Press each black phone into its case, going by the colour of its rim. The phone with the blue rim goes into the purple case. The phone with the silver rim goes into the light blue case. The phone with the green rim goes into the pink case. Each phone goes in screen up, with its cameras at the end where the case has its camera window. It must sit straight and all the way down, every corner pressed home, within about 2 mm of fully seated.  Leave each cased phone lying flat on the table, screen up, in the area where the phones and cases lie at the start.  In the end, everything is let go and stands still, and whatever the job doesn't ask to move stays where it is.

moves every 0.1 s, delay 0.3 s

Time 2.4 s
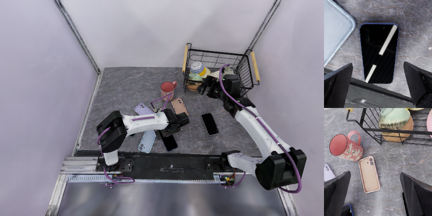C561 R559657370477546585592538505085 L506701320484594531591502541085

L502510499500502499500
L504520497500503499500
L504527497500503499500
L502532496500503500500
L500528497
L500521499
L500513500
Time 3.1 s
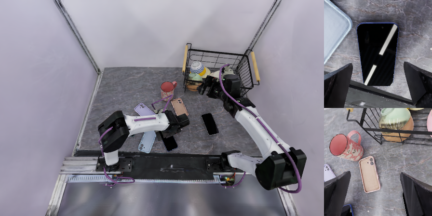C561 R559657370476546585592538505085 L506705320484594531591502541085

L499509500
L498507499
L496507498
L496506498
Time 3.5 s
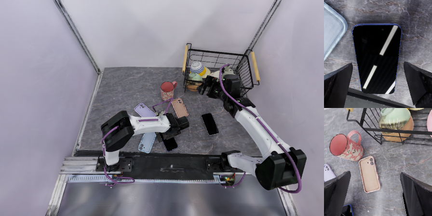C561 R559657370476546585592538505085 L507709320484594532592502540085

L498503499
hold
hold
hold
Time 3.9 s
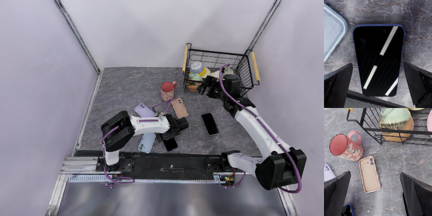C561 R559657370476546585592538505085 L506711319484594532592502540085

hold
hold
L499500500499500500460
L499500500500500500460
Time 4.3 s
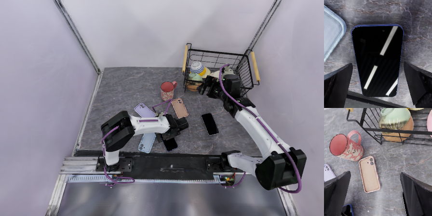C561 R559657370476546585592538505085 L506711319485594532592502539085

L499500499499500500460
L499500499499500501460
L499500499500500501460
L499500500500500500460
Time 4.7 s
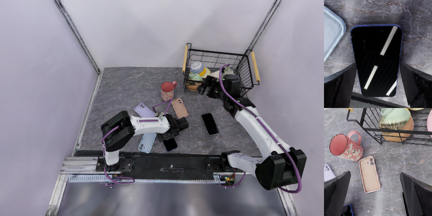C561 R559657370476546585592538505085 L506711319485594532592502539072

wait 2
L500495500
L500490500
L497480509500497500490
L494470519500495500490
L487461537499491499490
L483455554500487497490
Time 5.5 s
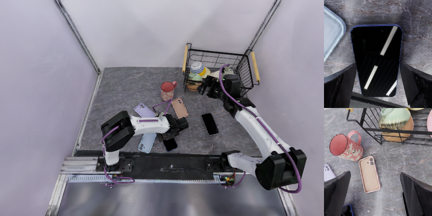C561 R559657370476546585592538505085 L506711319485594532592502539072

L473458565501484496490
L466464566500484497490
L459473563500485497490
L456478562500485497490
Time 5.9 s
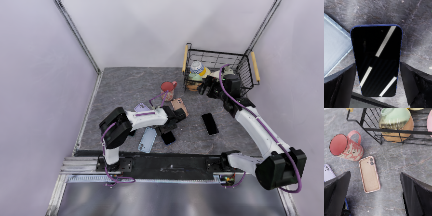C561 R559657370476546585592538505085 L502705330480594529588504547072

L454489558500486497490
L452497555500486497490
L460505545500489497490
L469508538501492496490
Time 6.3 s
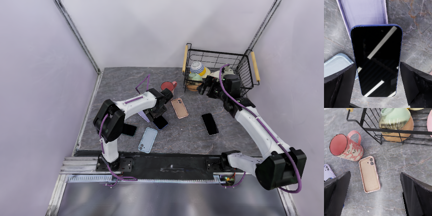C561 R559657370476546585592538505085 L487700350476594525577503564072

L487505528503496495490
L499502521504499495490
L507498514504500495490
L507497510503500495490
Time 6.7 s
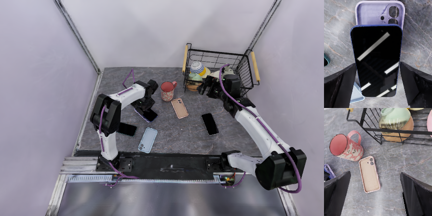C561 R559657370476546585592538505085 L470703361470594518566507575072

L506497509502500496490
L505497508502500496490
L505497507502500497490
L506496507502500497490
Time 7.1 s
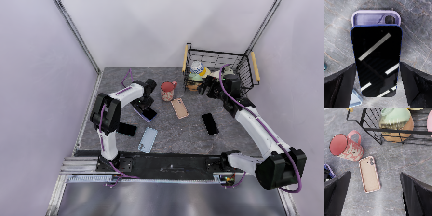C561 R559657370476546585592538505085 L470704364472594519566505575072

L505496507502500497490
L504496506502500497490
L503496506
L503496506
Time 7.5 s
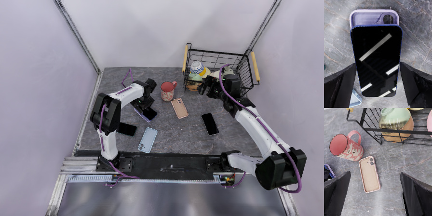C561 R559657370476546585592538505085 L470704364473594519567504574072

L501496505
L500496504
L499498502
hold
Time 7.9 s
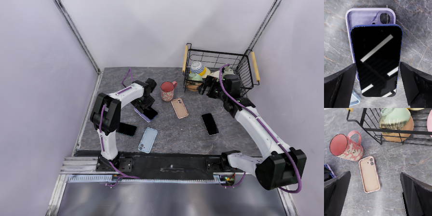C561 R559657370476546585592538505085 L471704365475595520567502574072

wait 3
L496501499499501501490
L492503500498501502490
L489505500498502502490
L487507499497502502490
L489510498497502502490
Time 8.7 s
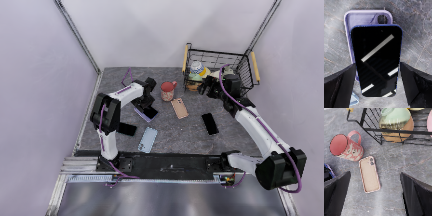C561 R559657370476546585592538505085 L471704365475595521567501574072

L492513497497502502490
L495515495497502502490
L496517494497502502490
L496516493497501502490
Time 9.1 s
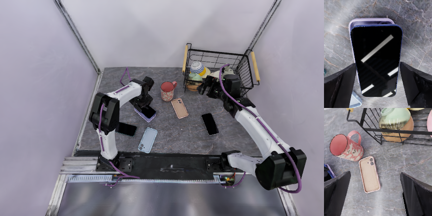C561 R559657370476546585592538505085 L468704367475595520568502573072

L495516492497501502490
L495514491497500502490
L495514490496500502490
L495512490496500502490
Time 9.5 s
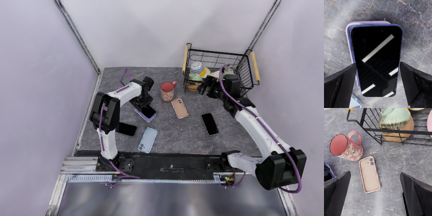C561 R559657370476546585592538505085 L468705368475594521569502572072

L495512491496500502490
L495511491497500502490
L496507494
L498502497
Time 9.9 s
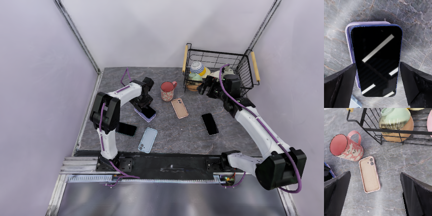C561 R559657370476546585592538505085 L468706367475595521569503572072

hold
hold
hold
L499499500500500500514
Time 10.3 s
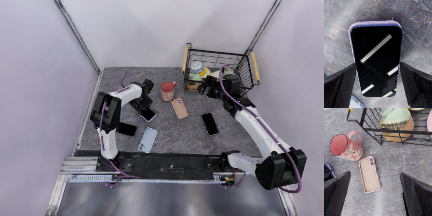C561 R559657370476546585592538505085 L467709365474595519569505572072

L499499500500500500510
L499499500500500500509
hold
hold
hold
